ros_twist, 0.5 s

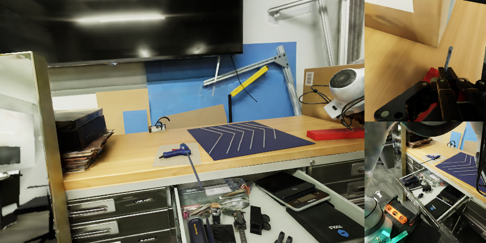R 517 -608 67, 17 -81 -57, -98 -19 -1, 3. Camera 73 357 298, 92 -31 -23, -33 -94 -7

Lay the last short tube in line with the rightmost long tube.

twist: {linear: {x: 0.002, y: 0.008, z: 0.070}, angular: {x: 0.02, y: -0.04, z: -0.02}}
gripper: {position: 0.000}
